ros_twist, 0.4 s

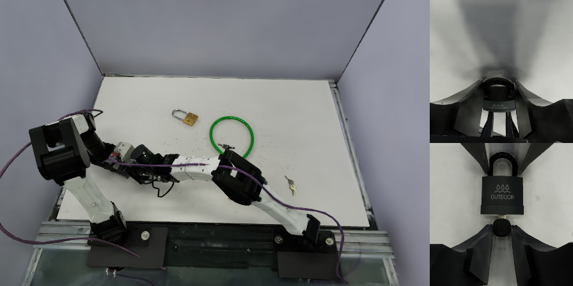R 231 303 27, 28 77 -57, 94 -34 0, 24. L 265 392 15, -5 -4 -100, 93 -36 -3, 42. Camera -188 -23 925, 53 2 -85, 3 -100 -1

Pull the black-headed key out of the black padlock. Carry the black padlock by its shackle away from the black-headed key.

right_twist: {linear: {x: 0.003, y: 0.012, z: 0.007}, angular: {x: 0.06, y: -0.02, z: 0.00}}
right_gripper: {position: 0.013}
left_twist: {linear: {x: 0.001, y: 0.001, z: 0.000}, angular: {x: 0.03, y: -0.03, z: -0.01}}
left_gripper: {position: 0.032}
